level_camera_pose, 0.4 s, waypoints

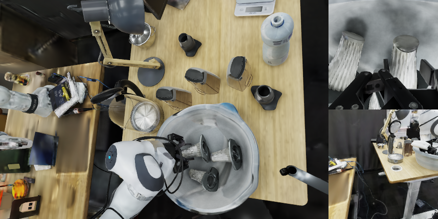R -276 803 7, 34 94 4, -19 2 98, 52. Camera 869, -42 88 20, 90 43 0
R431701252534594504481502598052

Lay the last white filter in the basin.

R429701252530595505481500598064
